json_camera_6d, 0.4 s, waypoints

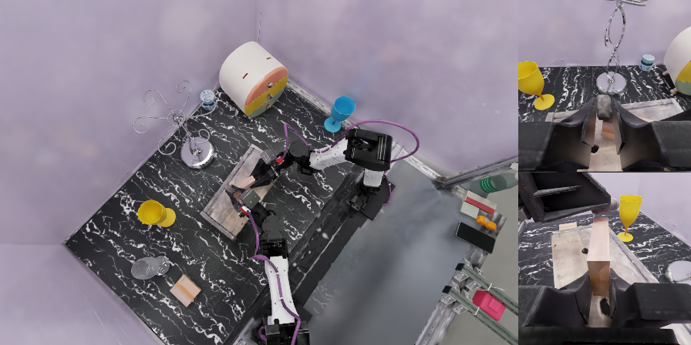R -34 40 912, -83 49 -25, -55 -81 23, 21. L -89 55 825, -74 -66 14, 68 -72 17, 22. Camera 1056, 1 -28 -96
{"right": {"position": [-0.034, 0.040, 0.912], "rotation": [0.086, -0.329, -0.940, -0.545, -0.806, 0.232], "gripper": 0.021}, "left": {"position": [-0.089, 0.055, 0.825], "rotation": [0.013, -0.224, -0.974, 0.676, -0.716, 0.174], "gripper": 0.022}}

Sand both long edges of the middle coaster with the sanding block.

{"right": {"position": [-0.034, 0.040, 0.912], "rotation": [0.086, -0.329, -0.940, -0.545, -0.806, 0.232], "gripper": 0.000}, "left": {"position": [-0.088, 0.061, 0.842], "rotation": [0.010, -0.299, -0.954, 0.682, -0.696, 0.226], "gripper": 0.000}}
